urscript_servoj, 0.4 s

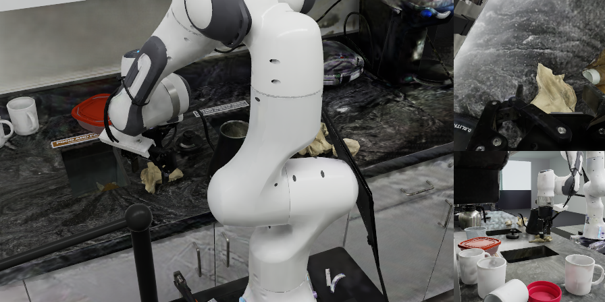R joints -16 7 31 -144 -6 150 70, 450 130 32, 0 1 -100, 78 63 1, 88. Camera -609 353 864, 76 -31 -58, -38 -92 0
servoj([-0.2723, 0.1176, 0.5352, -2.5100, -0.1001, 2.6199, 1.2226])
rq_move(0)

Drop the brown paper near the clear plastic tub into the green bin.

servoj([-0.2519, 0.1820, 0.5104, -2.4941, -0.1831, 2.6502, 1.2958])
rq_move(1)
